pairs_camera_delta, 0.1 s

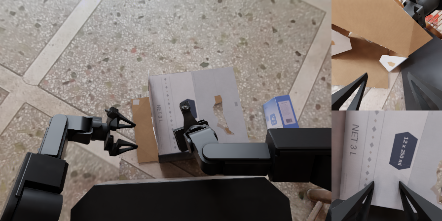R 72 72 788, -12 -4 99, 94 -32 10, 56. L -110 84 804, 92 16 37, 16 70 -70, 90. Camera 950, 4 -24 -97

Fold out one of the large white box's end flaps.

R: position x=-3 y=+11 z=+0 rotation rx=-1.4 ry=-0.6 rz=-0.4 grip=+1 | L: position x=+13 y=-8 z=+2 rotation rx=+7.7 ry=+5.9 rz=+2.4 grip=+6
